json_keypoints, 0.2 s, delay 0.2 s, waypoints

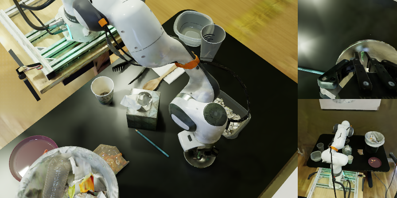R 699 14 20, 0 0 -100, 92 39 0, 18. Camera 863 -366 1168, -35 30 -89, 64 77 0
{"arm": {"points": [699.6, 14.0, 140.4, 681.9, 6.3, 20.5, 716.7, 21.2, 20.4]}}

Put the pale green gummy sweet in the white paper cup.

{"arm": {"points": [703.6, 13.3, 144.4, 686.1, 5.0, 24.5, 721.2, 20.3, 24.4]}}
